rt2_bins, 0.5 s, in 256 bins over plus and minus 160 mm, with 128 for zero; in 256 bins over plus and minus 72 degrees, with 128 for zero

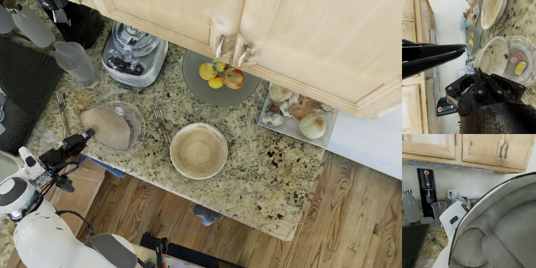R 446 478 200, 86 -48 -19, -17 10 -98, 7. Camera 338 79 1317, 19 5 -98, 30 -95 1

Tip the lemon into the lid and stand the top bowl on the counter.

0 128 128 127 128 128 128 254
